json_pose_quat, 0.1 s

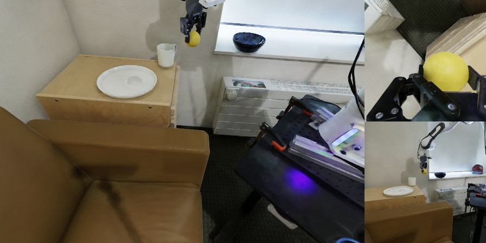R 661 27 366, -2 -4 -100, -6 100 -4, 69. Camera 90 630 662, 50 -51 -70, -67 -74 6
{"arm": {"position": [0.661, 0.027, 0.366], "rotation": [0.013, 0.032, -0.999, 0.018], "gripper": 0.069}}

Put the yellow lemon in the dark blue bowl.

{"arm": {"position": [0.634, -0.012, 0.372], "rotation": [0.002, -0.007, -1.000, -0.003], "gripper": 0.029}}
